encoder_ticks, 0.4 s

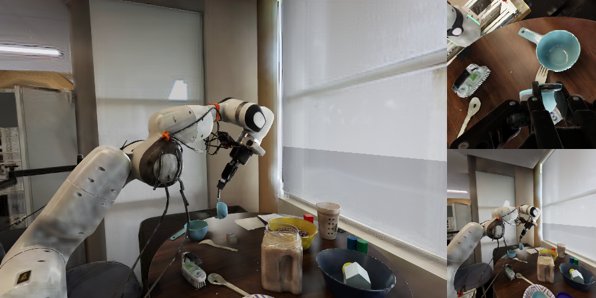R joints 10 36 5 -46 12 49 61, 517 181 212, -58 7 -81, 54 78 -32, 22. Camera 163 -554 410, 45 89 -7, 89 -45 -2
2165,2456,2101,1523,2186,2602,2744,22

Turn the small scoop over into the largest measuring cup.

2056,2443,2167,1346,2415,2615,2620,0
